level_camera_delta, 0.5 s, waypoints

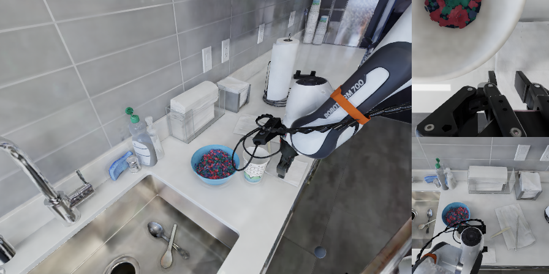R 252 553 467, 0 100 1, 61 -1 80, 30. Camera 584, -3 63 77, 100 4 0

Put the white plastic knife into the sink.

R496446484502487495559
